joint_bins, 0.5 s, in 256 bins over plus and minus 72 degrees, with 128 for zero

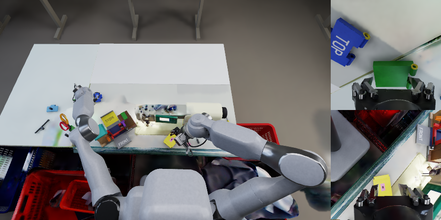R joints -91 -52 71 123 49 -5 -47, 345 -41 208, 9 33 -94, 70 66 29, 45. L joints 149 60 -45 -26 -10 -22 30, 709 657 14, 35 49 -79, -81 59 1, 82. Camera 59 -20 1171, 43 3 -90, 2 -100 -2

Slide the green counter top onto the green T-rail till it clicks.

128 128 128 128 128 128 128 131 127 128 128 127 128 129 127 92
